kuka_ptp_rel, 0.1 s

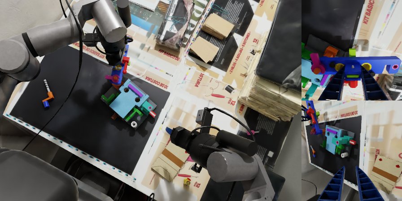R joints -54 -101 55 -120 -126 49 -71, 319 -199 178, 14 56 -82, 4 -83 -56, 24. L joints -97 31 -85 -45 103 83 -50, 495 100 116, -2 0 -100, 96 28 -2, 32. Camera 229 -168 971, 19 10 -98, 44 -90 0

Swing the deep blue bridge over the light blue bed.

L: GRIP(19.5)
